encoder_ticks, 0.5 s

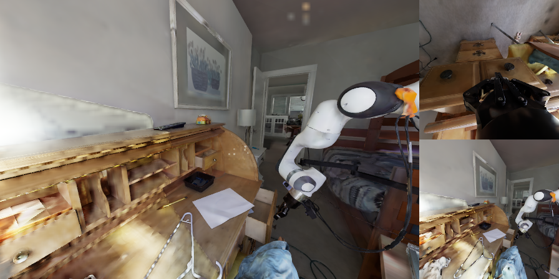R joints -13 38 -1 -127 106 159 -131, 501 -111 94, 40 25 -88, -28 95 14, 1. Camera 253 605 688, 74 -64 -21, -65 -76 0
1899,2481,2038,607,3255,3853,560,1

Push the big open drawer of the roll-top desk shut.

1902,2546,2054,722,3395,3784,451,0
